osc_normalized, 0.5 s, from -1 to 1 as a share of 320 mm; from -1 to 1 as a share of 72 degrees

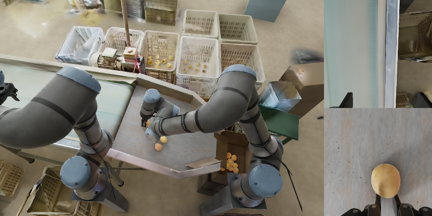R 383 163 451, 3 22 -97, -100 5 -2, 20. L 267 749 749, 0 0 -100, -98 19 0, 88. Camera -189 32 1494, 55 1 -83, 4 -100 1

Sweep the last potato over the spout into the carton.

[-0.060, -0.321, -0.096, 0.009, -0.006, -0.003, 0.54, 0.000, 0.000, 0.000, 0.000, 0.000, 0.000, -1.00]
